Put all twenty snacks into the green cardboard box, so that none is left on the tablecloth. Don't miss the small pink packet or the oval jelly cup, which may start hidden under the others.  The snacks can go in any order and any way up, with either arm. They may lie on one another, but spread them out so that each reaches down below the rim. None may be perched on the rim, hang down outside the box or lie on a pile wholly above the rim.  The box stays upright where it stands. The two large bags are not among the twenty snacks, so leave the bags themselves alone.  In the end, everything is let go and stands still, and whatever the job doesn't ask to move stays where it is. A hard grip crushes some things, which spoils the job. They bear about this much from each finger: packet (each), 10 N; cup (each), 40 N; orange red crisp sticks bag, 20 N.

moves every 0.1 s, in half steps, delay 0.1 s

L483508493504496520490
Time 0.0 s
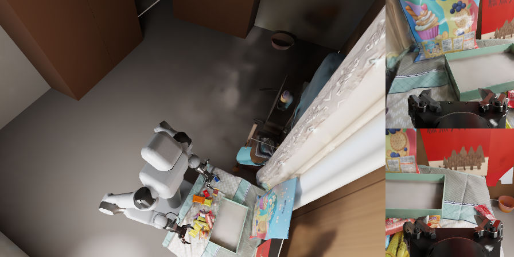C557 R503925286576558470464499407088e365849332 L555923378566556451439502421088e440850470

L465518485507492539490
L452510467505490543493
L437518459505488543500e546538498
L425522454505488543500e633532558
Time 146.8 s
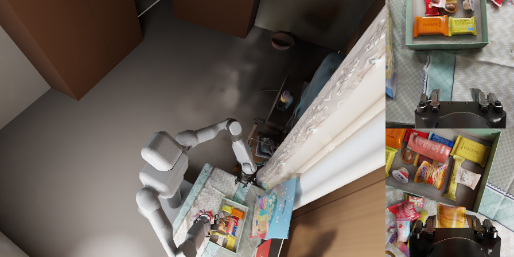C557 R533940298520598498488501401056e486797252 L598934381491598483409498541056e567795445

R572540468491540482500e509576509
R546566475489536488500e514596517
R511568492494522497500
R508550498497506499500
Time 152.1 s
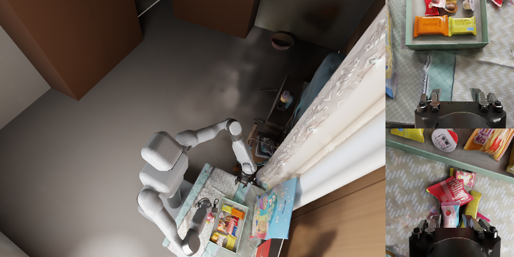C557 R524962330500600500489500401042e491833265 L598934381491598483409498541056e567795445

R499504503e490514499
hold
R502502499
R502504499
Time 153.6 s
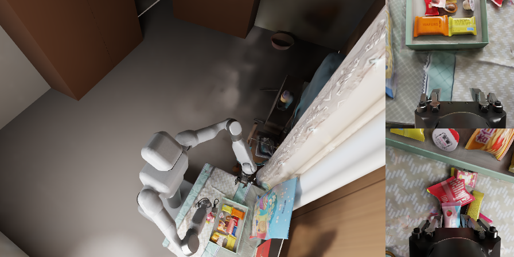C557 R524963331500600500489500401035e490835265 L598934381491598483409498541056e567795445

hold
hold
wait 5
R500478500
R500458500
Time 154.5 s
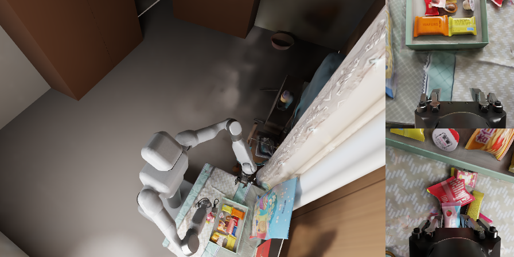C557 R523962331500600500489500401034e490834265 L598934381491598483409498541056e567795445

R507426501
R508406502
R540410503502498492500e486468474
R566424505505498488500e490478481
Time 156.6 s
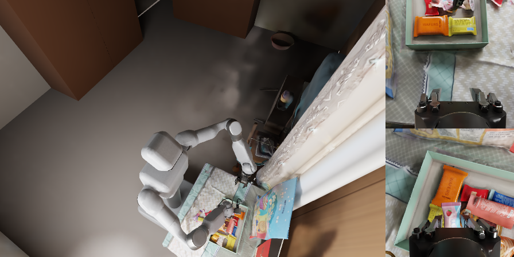C557 R577949331524597510492512401034e500831273 L598934381491598483409498541056e567795445

R504524498
R502518499
R502510499500500500512
R503506501500500500512
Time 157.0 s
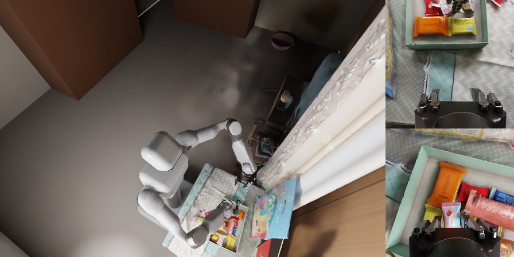C557 R577954331524597510491512401036e500834275 L598934381491598483409498541056e567795445

R503502501500500500509
hold
hold
hold
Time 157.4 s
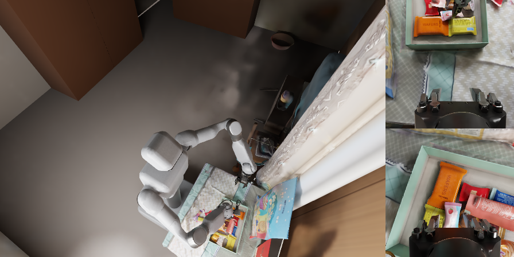C557 R577955331524596510491512401045e500834275 L598934381491598483409498541056e567795445

R500486500
R498472501
R487444500498494501500
R473424501496486502500
R435434501496478505540
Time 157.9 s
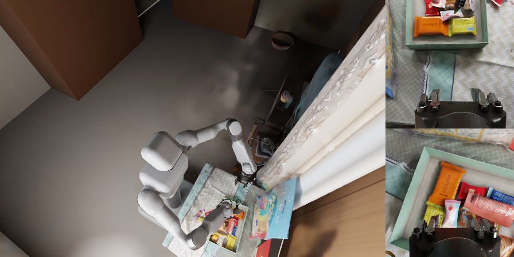C557 R575948330523597509494511401045e499830271 L598934381491598483409498541056e567795445

R399456502494472506540
R374482502492470511531
R373492505491470514512
R380510501489470517500e505462493
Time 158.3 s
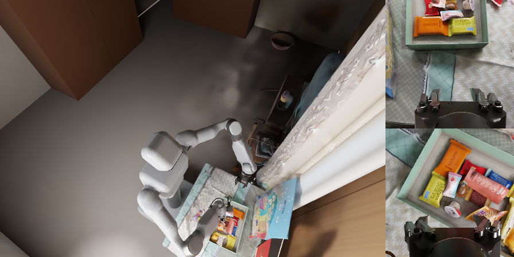C557 R555940329515599508512506401086e495822263 L598934381491598483409498541056e567795445

R381526498488472520500e521466509
R419544498489476517500
R452560499491482514500
R483554498495492507500
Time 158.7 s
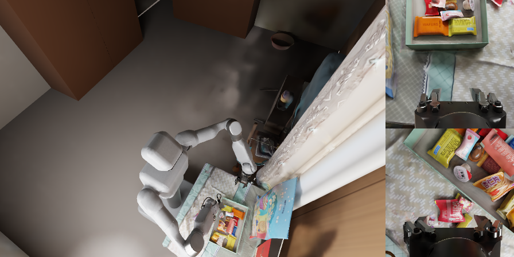C557 R535947329502600502530501405087e497818265 L598934381491598483409498541056e567795445

R494542497e527498529
R504526498e527484524
R505516493
R503508494
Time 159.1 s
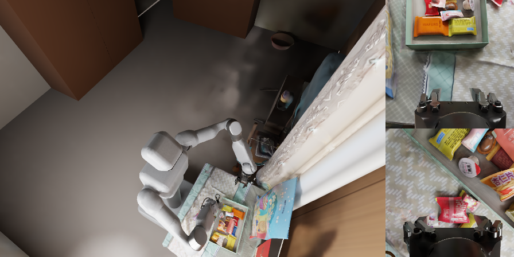C557 R533955329500600500533500405087e501820270 L598934381491598483409498541056e567795445

hold
hold
hold
R503506501500504500495
R503510501500506500495
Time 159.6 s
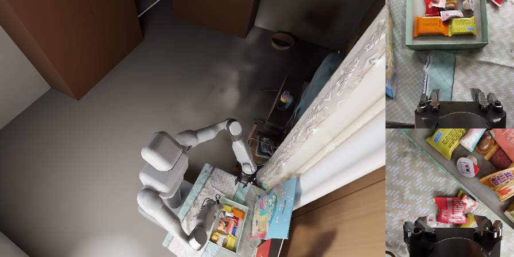C557 R533956329500600500532500405087e502820270 L598934381491598483409498541056e567795445

R503508501500504500495
R503508501500502500495e510492510
R503512501e514492513
R503512496
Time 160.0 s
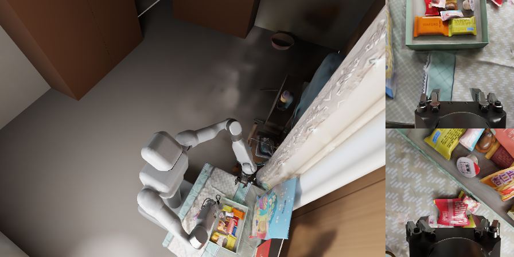C557 R534958330500600500530500405080e503821271 L598934381491598483409498541056e567795445

R502512495
R500514500
R500516500
R500510500
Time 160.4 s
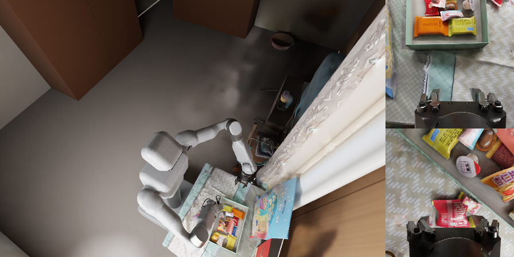C557 R534961329500600500530500405079e503822273 L598934381491598483409498541056e567795445

R499508498
R500506500
R500506500
R502506499
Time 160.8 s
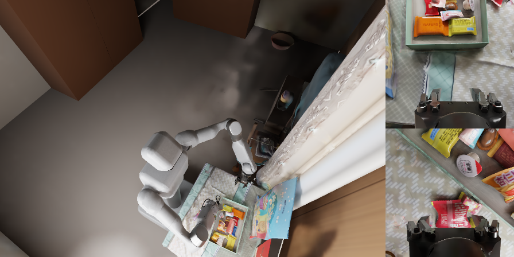C557 R534962329500600500530500405079e503823273 L598934381491598483409498541056e567795445

R499504498
R499504498
hold
R500504500e506496506
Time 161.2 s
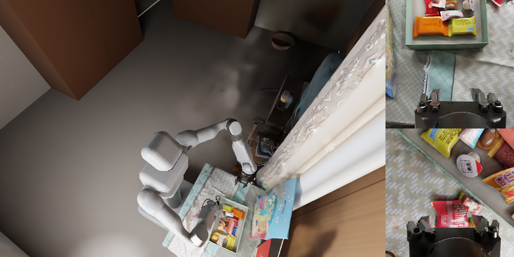C557 R534963329500600500530500405079e503823274 L598934381491598483409498541056e567795445

hold
R502502499
R503502496
R502502499
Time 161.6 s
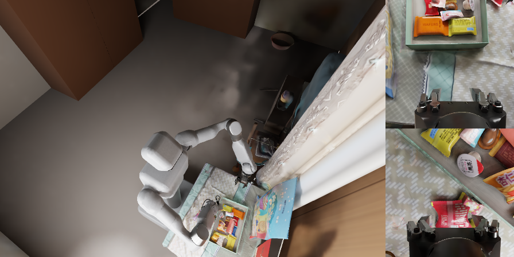C557 R534964329500600500530500405079e504823275 L598934381491598483409498541056e567795445

hold
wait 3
R500498500500500500495
R500498500500500500495
R500498500500500500495
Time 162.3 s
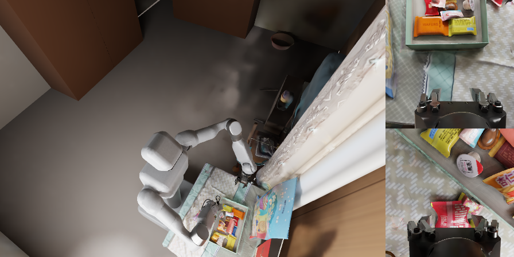C557 R534964329500600500530500405077e504823275 L598934381491598483409498541056e567795445

R500498500500500500495
R500498500500500500495
R500498500500500500495
R499498498500500500495
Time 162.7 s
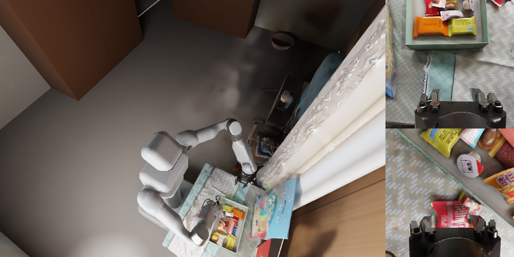C557 R534964329500600500530500405071e504823275 L598934381491598483409498541056e567795445

R499498498500500500495
hold
hold
hold
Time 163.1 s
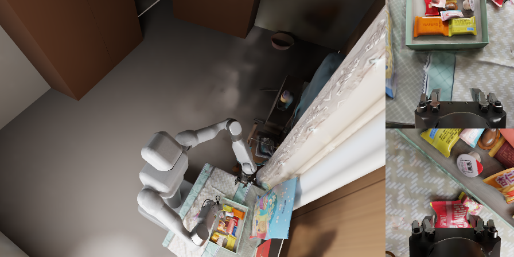C557 R534964329500600500530500405067e504823274 L598934381491598483409498541056e567795445

R498482501
R496462502
R494432506
R490412507
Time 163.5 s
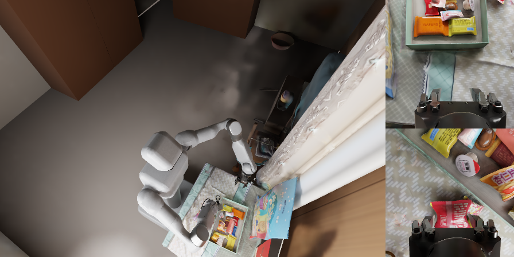C557 R533958329500600499529500404067e503819272 L598934381491598483409498541056e567795445

R507412492501510490500
R523420476502522483500
R510454481501514490500
R503484501
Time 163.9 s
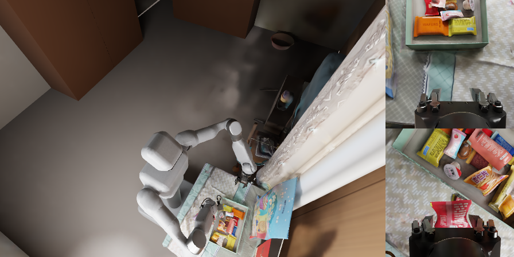C557 R535943325506600499520498402067e500809265 L598934381491598483409498541056e567795445

R498500505
hold
hold
R518494483501514490500
R537488464503528480500
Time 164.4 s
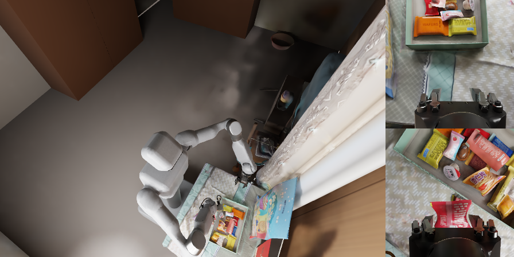C557 R536941325508600500518498402067e498808263 L598934381491598483409498541056e567795445

R555492434503532480500
R568496420502532483500
R585498404500534484500e459522470
R587500403500534487500e463530477
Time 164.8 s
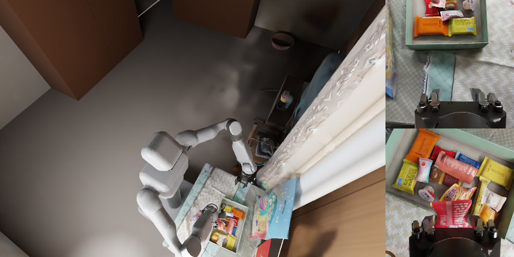C557 R548940312522598498495499400067e492809257 L598934381491598483409498541056e567795445

R584510403496534488500
R585516404495536491500
R562538426494534494500
R546554446493534492500e508564523
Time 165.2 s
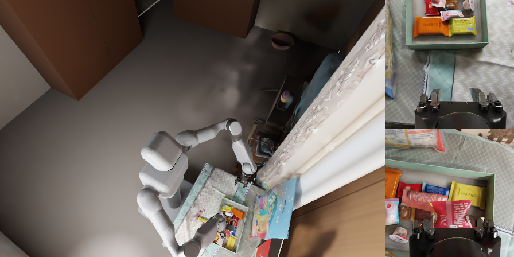C557 R565942293528596490471498404067e489815256 L598934381491598483409498541056e567795445

R516554475496518497500e501558520
R506542490
R504526495
R502520499
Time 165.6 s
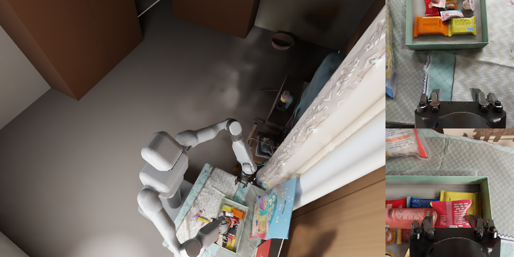C557 R569951289528595485461497408067e490824260 L598934381491598483409498541056e567795445

R501512497500502500513
R499508498500502500513
R500504500500500500509
hold
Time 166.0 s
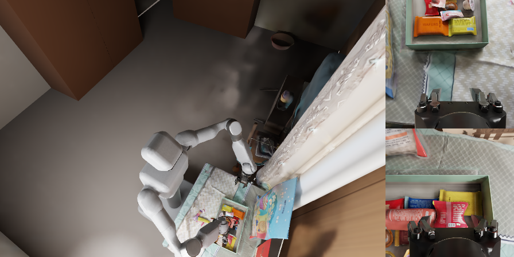C557 R569953288528595485460497408078e490825260 L598934381491598483409498541056e567795445

hold
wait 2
R498486501
R498472501
R485446510502498504500
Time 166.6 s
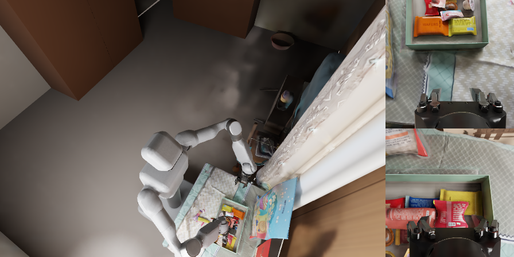C557 R569952288528595485461497408079e490824260 L598934381491598483409498541056e567795445

R471428522507496508500
R441440546508494511470
R415462562509492513470e462496471
R396486577510492515478e458518477
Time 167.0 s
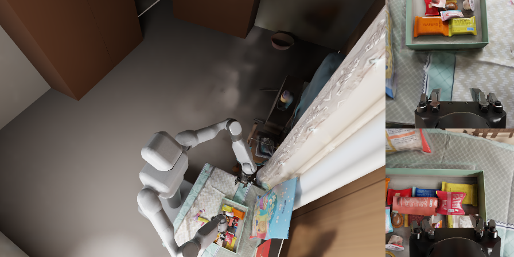C557 R560941293522597489463497407062e486818255 L598934381491598483409498541056e567795445

R396496577509492513494
R393500580509492516500
R393500576508492519500
R397516571507492517500e479538500
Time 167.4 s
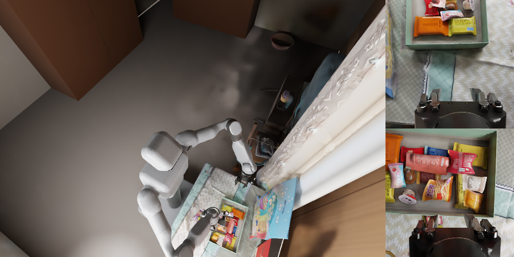C557 R539940308512599495468499405049e480821252 L598934381491598483409498541056e567795445

R399530566507494517500e477552503
R428552548508496514500
R465562528506496511500
R487556505
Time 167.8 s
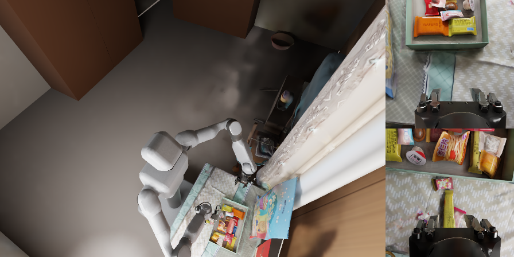C557 R523948320501600500473500404049e478828253 L598934381491598483409498541056e567795445

R495542498
R500526496
R499518498e493518504
R502510499e492512502
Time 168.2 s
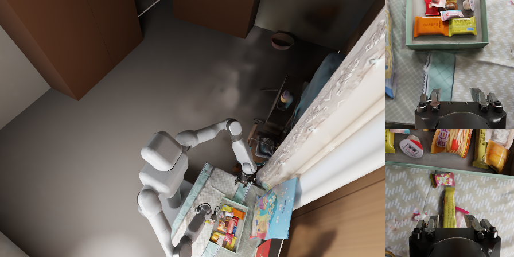C557 R521955320500600500473500404049e479833256 L598934381491598483409498541056e567795445

hold
hold
hold
hold
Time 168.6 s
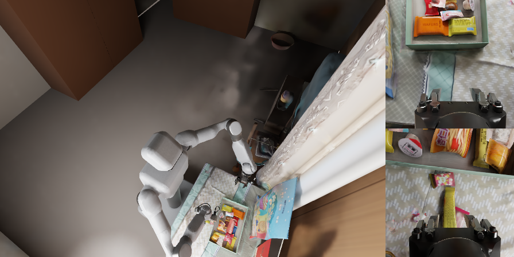C557 R521956320500600500473500404049e479834257 L598934381491598483409498541056e567795445

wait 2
R504502500496500500495
R510504501489500501495
R513506507488500504495
R510506506488500504495
R513506502488502504495
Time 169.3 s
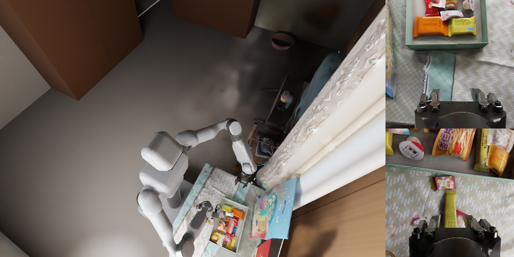C557 R524957320498600493474493404043e483836260 L598934381491598483409498541056e567795445

R509508504490502503500
R507512501
R499514498
R496516497
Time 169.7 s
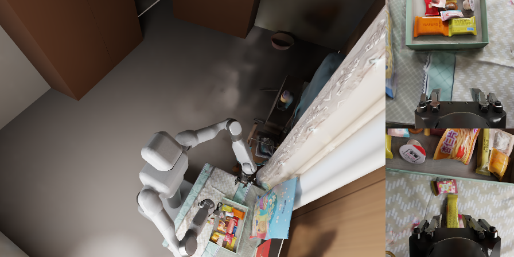C557 R525958321497599488473487405040e487838264 L598934381491598483409498541056e567795445

R497514499
R497510499
R499508498
R498508501
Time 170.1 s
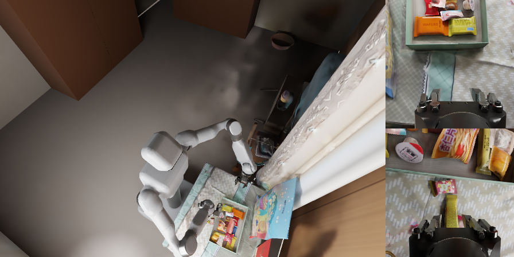C557 R525961320497599488473487405040e486839265 L598934381491598483409498541056e567795445

R498506501
R498506501
R500504500
R498504501
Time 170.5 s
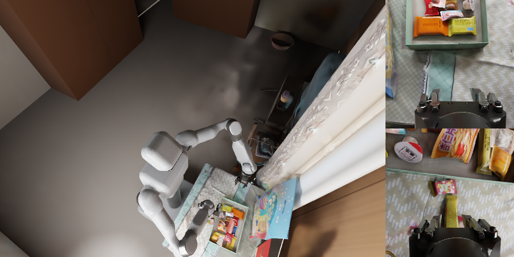C557 R525962320497599488473487405040e486839265 L598934381491598483409498541056e567795445

R498504501
R498506501e491510500
R498506501e491510500
R497504499
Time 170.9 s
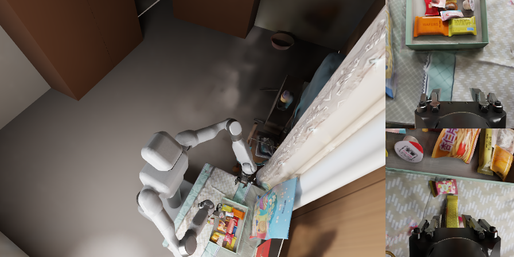C557 R525962320497599488473487405040e486840265 L598934381491598483409498541056e567795445

R499502498
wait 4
R500502500500500500495
R500502500500500500495
R500500500500500500495
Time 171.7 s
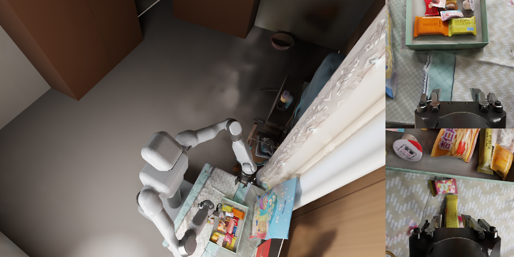C557 R525963320497599488473487405037e485841265 L598934381491598483409498541056e567795445

R500500500500500500495
R500500500500500500495
R500500500500500500495
R500500500500500500495
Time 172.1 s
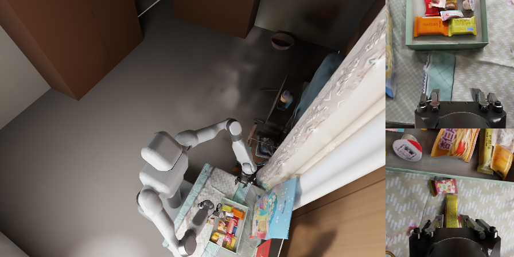C557 R525963320497599488473487405031e485841265 L598934381491598483409498541056e567795445

R500500500500500500495
hold
hold
hold
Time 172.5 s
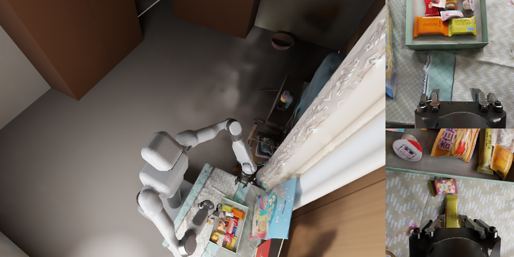C557 R525963320497599488473487405026e485841265 L598934381491598483409498541056e567795445

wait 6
R500500500500500500506
R501498502500500500506
R500500500500500500496
R500500500500500500495
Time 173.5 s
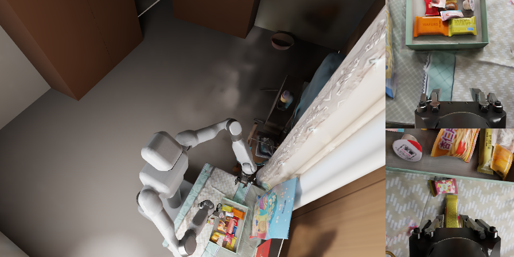C557 R525963320497599488473487405030e485841265 L598934381491598483409498541056e567795445

R500500500500500500495
hold
hold
hold
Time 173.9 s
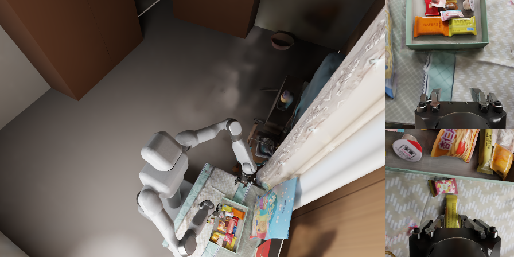C557 R525963320497599488473487405025e485841265 L598934381491598483409498541056e567795445

R500500500500500500505
R500498500500500500505
R500500500500500500496
R500500500500500500495
R500500500500500500495
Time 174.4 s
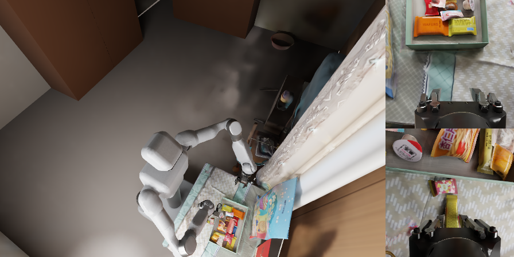C557 R525963320497599488473487405026e485841265 L598934381491598483409498541056e567795445

hold
hold
hold
R502480504
R501460506
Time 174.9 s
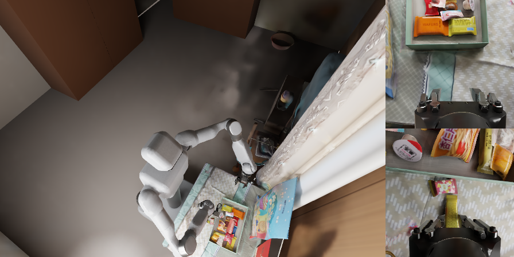C557 R525962320496599487473487405024e485840265 L598934381491598483409498541056e567795445

R507428510502498499500
R508410511
R525420509506482494500
R533440507510468490500
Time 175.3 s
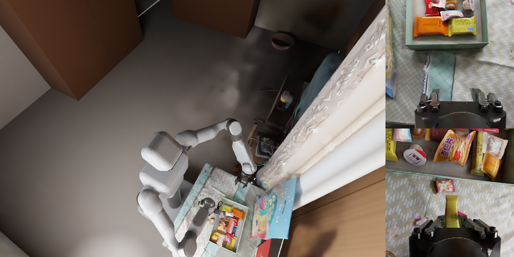C557 R526949321497599488476488404024e486834262 L598934381491598483409498541056e567795445

R520468499505480493500
R504490500
hold
hold
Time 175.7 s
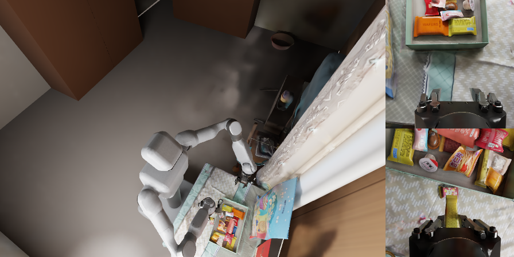C557 R530943321502600492486492401024e485829258 L598934381491598483409498541056e567795445

hold
R519490497507478492500
R535480493512458484500
R562482476509452484500
R582490476507450483500e512448489
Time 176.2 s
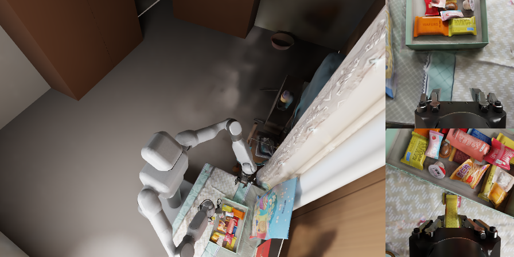C557 R535941321510599499507498400024e483825255 L598934381491598483409498541056e567795445

R599496465502454483500e528444501
R603498460499454485500
R606498461497454486500
R605500459495454487500
